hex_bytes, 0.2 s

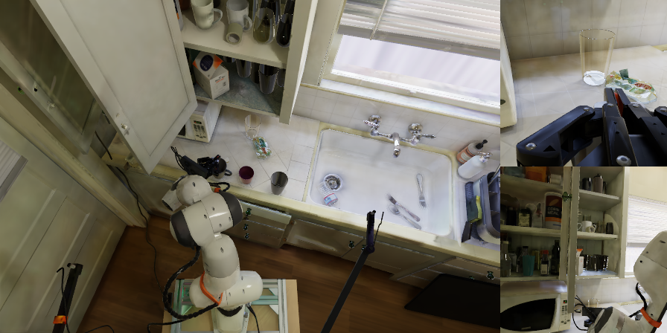R -154 1351 743, 57 22 79, 81 0 -58, 7. Camera 1507, 0 89 46, 100 0 0

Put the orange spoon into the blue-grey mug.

7FF800805800800800FFF
